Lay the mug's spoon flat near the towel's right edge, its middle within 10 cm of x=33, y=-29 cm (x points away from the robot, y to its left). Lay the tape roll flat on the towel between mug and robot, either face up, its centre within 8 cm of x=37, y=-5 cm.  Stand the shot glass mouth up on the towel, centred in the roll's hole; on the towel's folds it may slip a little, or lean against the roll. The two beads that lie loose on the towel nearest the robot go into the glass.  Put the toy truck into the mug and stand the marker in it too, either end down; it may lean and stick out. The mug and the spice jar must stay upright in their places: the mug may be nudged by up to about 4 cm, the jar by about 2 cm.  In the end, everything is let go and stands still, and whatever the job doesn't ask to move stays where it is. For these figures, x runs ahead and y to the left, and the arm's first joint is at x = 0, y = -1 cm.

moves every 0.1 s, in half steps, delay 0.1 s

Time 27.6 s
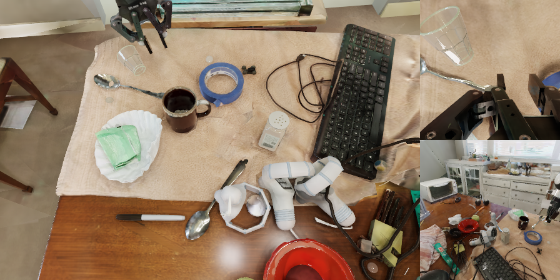C562 R470618373525596486594480527033e504470444

R450484523483496471500
R447492521483496471500
R441496522482496468500
R448498515485496472500
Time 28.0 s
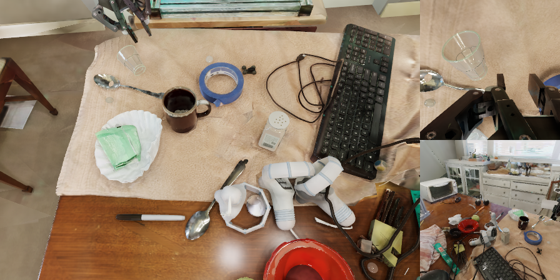C562 R461616380536591480591470528033e500471444

R453506508484496473500
R462512500484496476500
R470514495485496479500
R475514491486496482500
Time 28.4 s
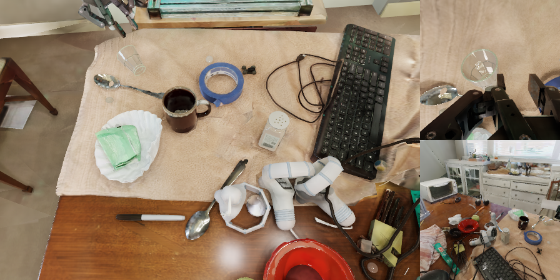C562 R453618386545586477588462529033e494473439

R480510487484496483500
R483504485486496484500
R487500483485498486500
R488496481487498487500
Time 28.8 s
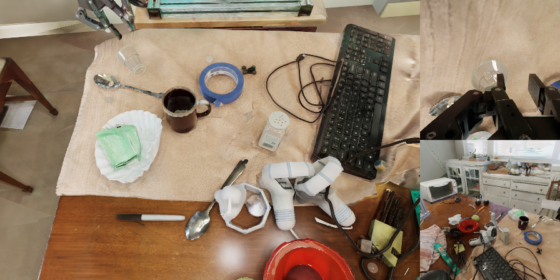C562 R449622388550583475585458531033e489476434

R488496481484498488500
R488494481484498488500
R492494479486498489500
R498490477486498492500
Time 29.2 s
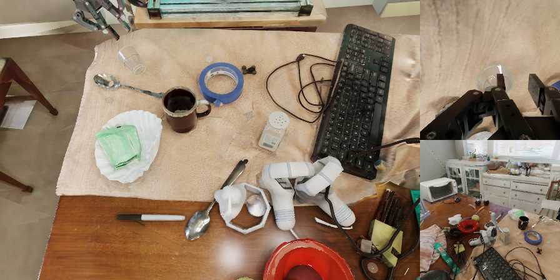C562 R447623390552581474584456531033e486478431

R501488475488498493500
R503486472488498493500
R505484473487500494500
R505484473487500494500
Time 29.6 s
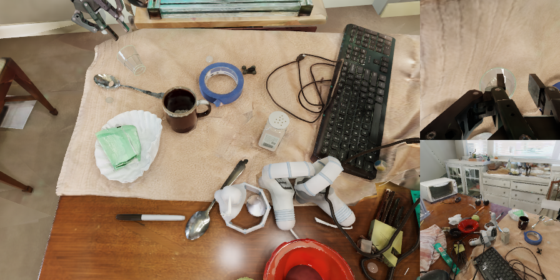C562 R446624390553581474583455532033e485479430

R504486479489500495500
R501492487493500496500
R500496493
hold
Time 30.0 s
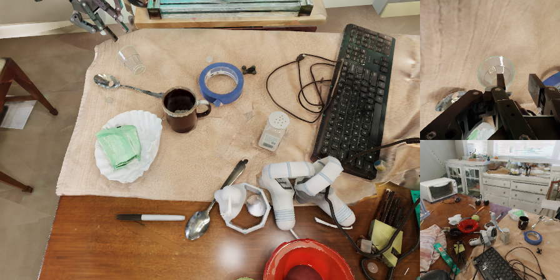C562 R447622387555578470582455534033e485479430

hold
hold
hold
hold
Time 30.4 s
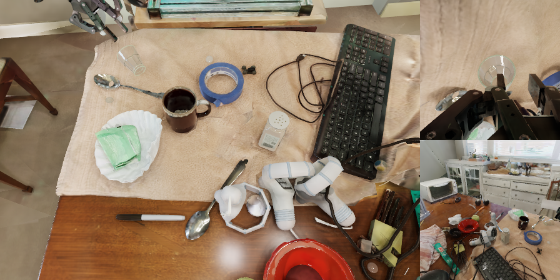C562 R447622387556578470582454534033e484480430

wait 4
R510514495
R521528489503502502500
R526536488
R527542491504502505500
